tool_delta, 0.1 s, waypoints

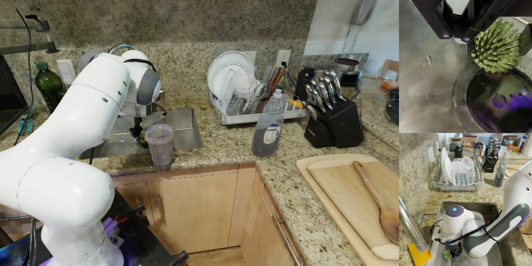R -325 718 1000, -13 99 10, 62 0 78, 59. Camera 739, 0 57 82, 100 0 0

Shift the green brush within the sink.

R494490479500499500460
